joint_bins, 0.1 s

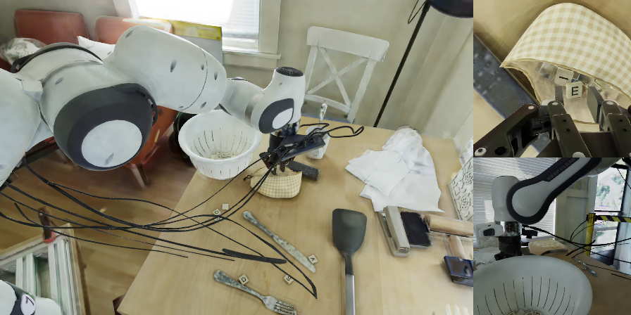R joints 4 54 6 -75 -8 128 -71, 733 109 49, 0 0 -100, -99 10 0, 30. Camera 328 -348 688, 35 63 -70, 87 -50 -2

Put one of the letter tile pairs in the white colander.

128 128 128 128 128 128 128 88
